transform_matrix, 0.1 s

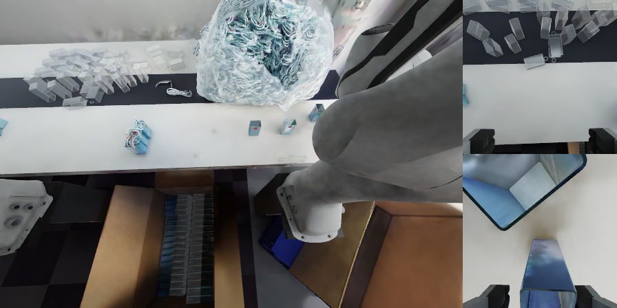R 275 -665 57, -21 -23 -95, 78 -63 -2, 49. L 327 467 326, 0 -1 -100, -2 -100 1, 78. Camera -76 -224 523, 41 -1 -91, -4 -100 0
right matrix: 0.594 0.778 -0.205 0.275 0.743 -0.629 -0.231 -0.665 -0.308 -0.015 -0.951 0.057; gripper: 0.049
left matrix: 1.000 -0.025 0.000 0.327 -0.025 -1.000 -0.008 0.467 0.001 0.008 -1.000 0.326; gripper: 0.078

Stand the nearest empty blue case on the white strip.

right matrix: 0.594 0.778 -0.205 0.275 0.741 -0.628 -0.238 -0.666 -0.314 -0.011 -0.949 0.052; gripper: 0.044
